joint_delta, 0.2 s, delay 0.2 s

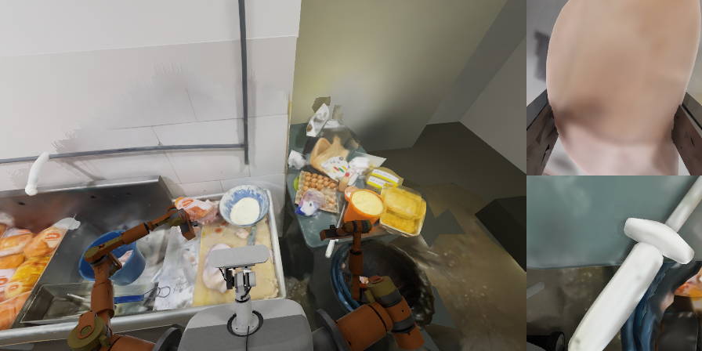R joints 157 -70 -64 -116 14 126 -3, 423 -449 31, 27 1 -96, 0 -100 0, 84. L joints -25 44 -13 -91 -72 81 8, 561 334 18, 9 -7 -99, -93 -36 -6, 41. Camera -60 -57 1151, 66 -4 -75, -10 -99 -3

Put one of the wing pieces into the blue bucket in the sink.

R497498500497500499501500 L496498498495497506498496
